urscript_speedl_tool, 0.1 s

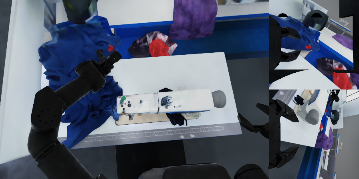R 578 792 77, -34 59 73, 90 -4 44, 108. L -175 880 407, -16 68 72, 62 64 -46, 59. Camera 948, 1 98 21, 100 -1 0

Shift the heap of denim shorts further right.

speedl(in_tool([0.000, 0.000, 0.000, 0.00, 0.00, 0.00]), a=5) # right
rq_move(0) # right
speedl(in_tool([-0.025, 0.023, -0.012, -0.07, 0.14, 0.69]), a=5) # left
rq_move(125) # left
